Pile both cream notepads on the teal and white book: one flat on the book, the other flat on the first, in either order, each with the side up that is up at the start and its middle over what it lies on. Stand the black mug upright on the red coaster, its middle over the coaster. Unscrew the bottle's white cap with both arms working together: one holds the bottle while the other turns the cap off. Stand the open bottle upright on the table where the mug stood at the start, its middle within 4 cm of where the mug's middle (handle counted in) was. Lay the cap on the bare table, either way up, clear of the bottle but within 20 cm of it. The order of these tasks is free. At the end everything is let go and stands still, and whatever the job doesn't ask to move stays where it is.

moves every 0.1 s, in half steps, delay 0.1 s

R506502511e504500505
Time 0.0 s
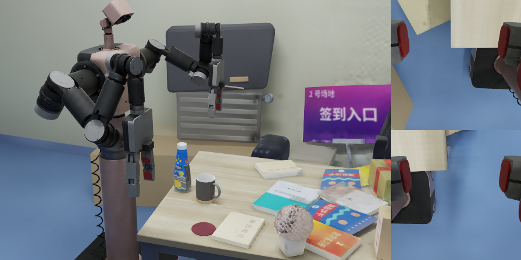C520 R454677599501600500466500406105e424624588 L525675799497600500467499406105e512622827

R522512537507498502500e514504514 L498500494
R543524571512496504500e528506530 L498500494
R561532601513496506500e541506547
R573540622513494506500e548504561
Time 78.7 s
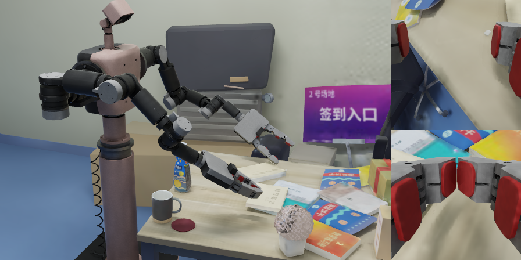C520 R559700630581556517514510401012e442594620 L606714756573552457433565465101e484662839

L491506499498500501500
L491504499496500501500
L492504501
L491504499
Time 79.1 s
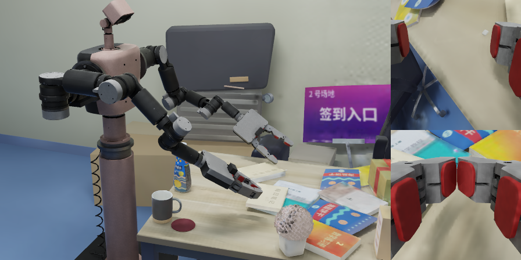C520 R559700630581556517514510401012e442594620 L605714756573552456433564463101e482663839

L493506498499500503500
L493504498
L491504499499500503500
L491504499
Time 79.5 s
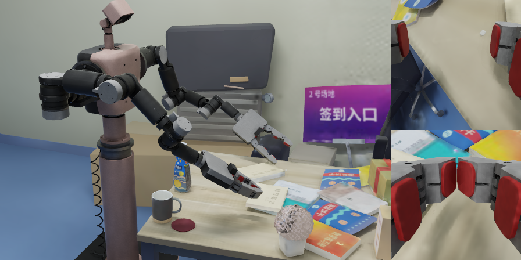C520 R559700630581556517514510401012e442594620 L604714756573552456432563462101e482663839

L493504498497500503500
L493506498
L492504501
L491504499
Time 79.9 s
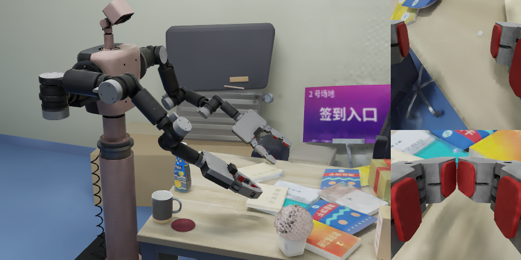C520 R559700630581556517514510401012e442594620 L603714756572552455431561461101e482663840

L495506498
L497504499
L496504501
L496504500
L497504499
L497504499
L497504499
L497504499
L484502497497498503500
L473502497493496505500
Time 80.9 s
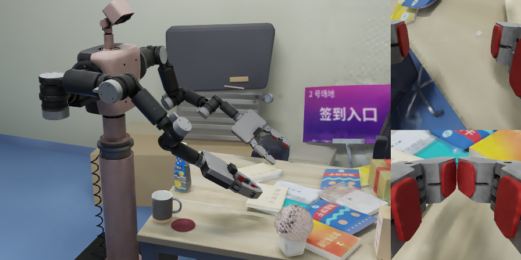C520 R559700630581556517514510401012e442594620 L603715756572552455431561460102e481664840

L470506498488494509500
L470508498484494510500
L480508499491496505500
L481510501492496507500
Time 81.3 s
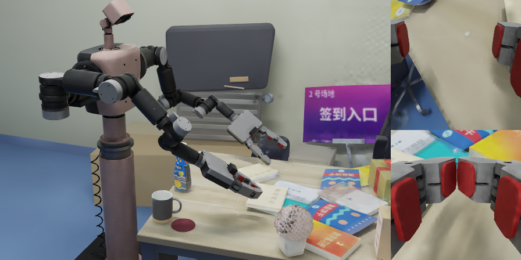C520 R559700630581556517514510401012e442594620 L597715756572552454430553452103e476666841

L473510501487494511500
L479508501490496508500
L479508501490496508500
L473512501485494512500
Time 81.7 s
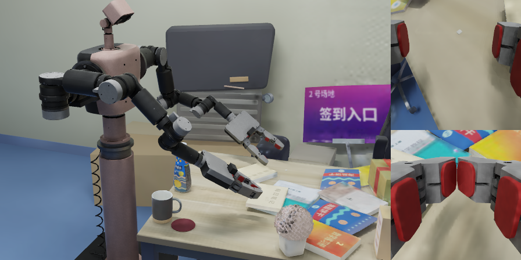C520 R559700630581556517514510401012e442594620 L593716756570552452429545445103e472668842

L481510501490496508500
L481510501490496508500
L474512499485494512500
L480510499491496510500
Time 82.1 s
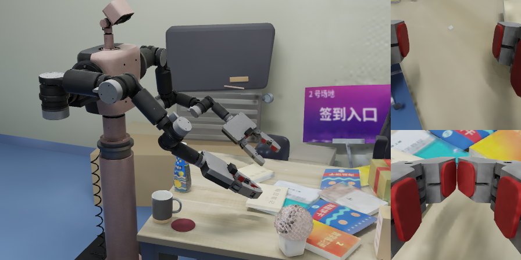C520 R559700630581556517514510401012e442594620 L589718756569552450429534438103e469669843

L480510499491496510500
L474512499485494512500
L477512500488494509500
L478510498489494510500
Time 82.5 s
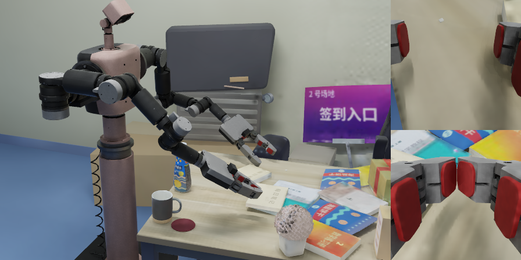C520 R559700630581556517514510401012e442594620 L585720756567553448430523432104e465670844

L475510494485494512500
L475510496487494511500
L475510496492498507500
L479504495
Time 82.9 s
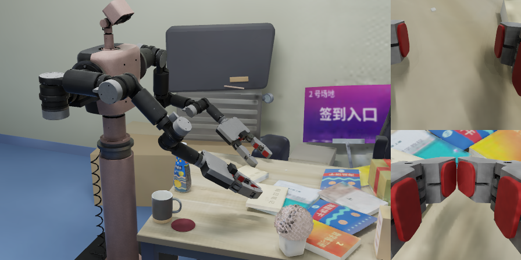C520 R559700630581556517514510401012e442594620 L580722756565553446432511428105e461671844

L479504495499502503500
L481502494497502503500
L488502496
L490502497
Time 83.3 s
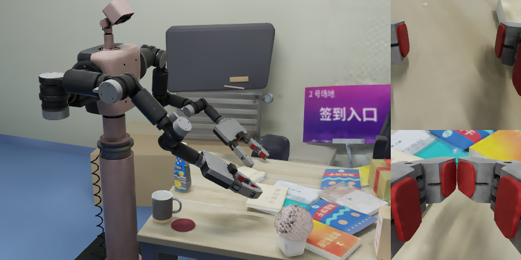C520 R559700630581556517514510401012e442594620 L576723755564553445431508428106e459671845

L487500494501504502500
L486500492
L490500495
L490500495500502500500
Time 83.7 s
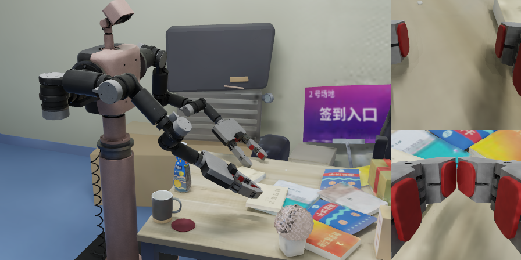C520 R559700630581556517514510401012e442594620 L574723754563554444430508429106e459671846

L490500495
L490500495500502500500
L492500495
L492502495500502500500
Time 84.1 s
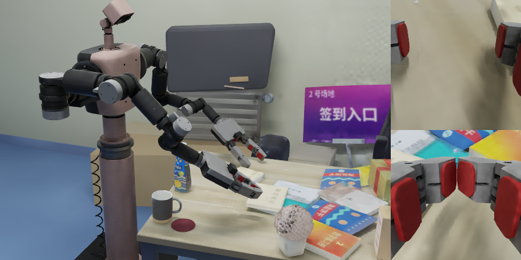C520 R559700630581556517514510401012e442594620 L572723754562554443429508430106e458671846

L492502495
L494502496500502500500
L494500496
L494500496
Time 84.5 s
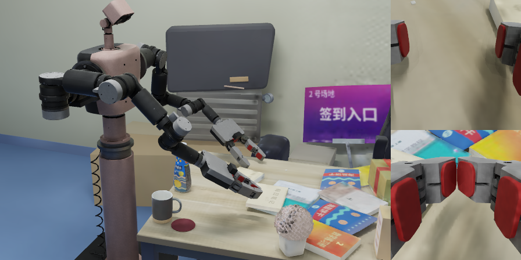C520 R559700630581556517514510401012e442594620 L572723753562554443429508430106e457671846

L494500496500502500500
L492500496e505496509
L492502496500502500500
L494502496
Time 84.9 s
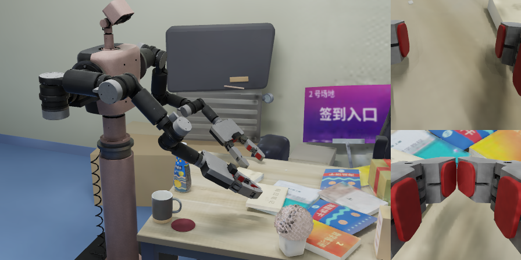C520 R559700630581556517514510401012e442594620 L571723753562554442428508431106e458670847

L494500496499502503500
L494500496
L494502496
L494500496
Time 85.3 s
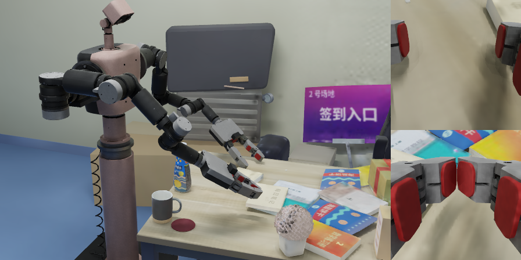C520 R559700630581556517514510401012e442594620 L570724752561554441427508432106e458670848

L497500497
hold
hold
hold
L492500490500504500500
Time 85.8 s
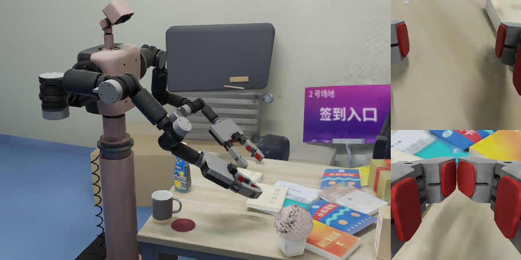C520 R559700630581556517514510401012e442594620 L569723752561554441427507432106e458670848

L487500481500506500500
L486500480500506500500
L488500479500506500500
L486500480500506500500
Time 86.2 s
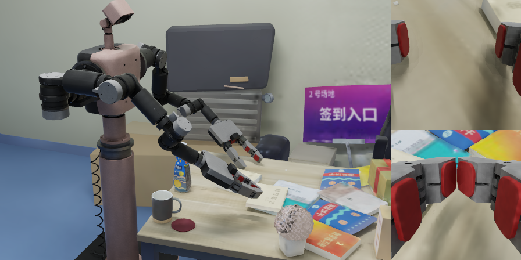C520 R559700630581556517514510401012e442594620 L567724748558554439425507435106e459670848

L485498478500506500500
L486500480500506500500
L484500480500506500500
L482500479500508500500
